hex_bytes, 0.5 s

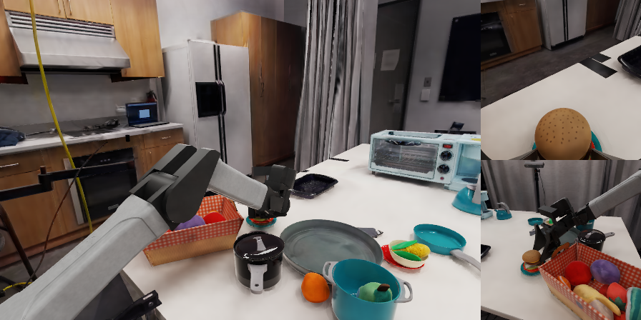R 54 376 733, -16 33 93, 99 4 16, 60. Camera 423, -1 26 96, 100 4 0

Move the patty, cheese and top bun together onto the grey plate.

8048137F27F58007F94A3
